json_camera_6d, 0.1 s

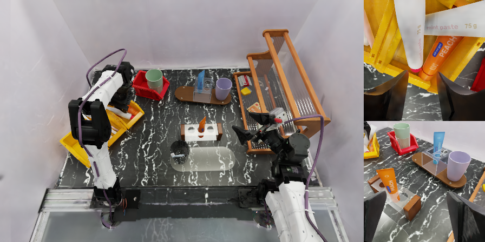R 237 -3 719, -60 -71 37, 80 -52 30, 90. L -279 -72 926, -41 38 83, 15 -87 47, 39. Camera 849, -2 -51 -86
{"right": {"position": [0.237, -0.003, 0.719], "rotation": [0.014, -0.477, -0.879, 0.798, -0.524, 0.297], "gripper": 0.090}, "left": {"position": [-0.279, -0.072, 0.926], "rotation": [-0.901, -0.312, -0.300, 0.145, -0.870, 0.470], "gripper": 0.039}}

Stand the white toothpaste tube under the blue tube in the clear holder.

{"right": {"position": [0.237, -0.003, 0.719], "rotation": [0.012, -0.476, -0.879, 0.799, -0.524, 0.295], "gripper": 0.090}, "left": {"position": [-0.284, -0.064, 0.927], "rotation": [-0.903, -0.336, -0.268, 0.154, -0.836, 0.527], "gripper": 0.039}}
